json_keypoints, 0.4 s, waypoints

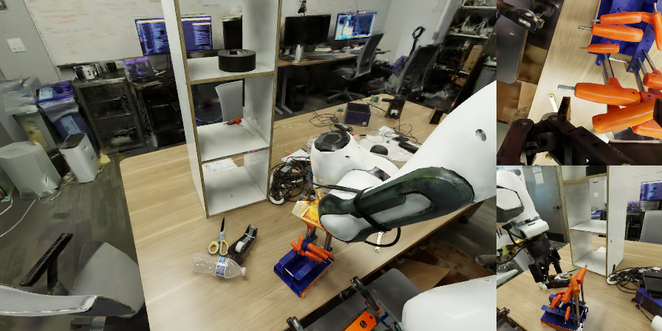R 343 -68 272, 5 -31 -95, 92 39 -8, 78. Camera 28 368 832, 73 -36 -59, -44 -90 0
{"arm": {"points": [337.2, -31.2, 385.9, 298.4, -87.3, 275.6, 388.4, -49.0, 268.1]}}

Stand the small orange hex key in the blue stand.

{"arm": {"points": [335.9, -30.9, 387.7, 297.0, -87.2, 277.5, 387.5, -48.9, 270.1]}}
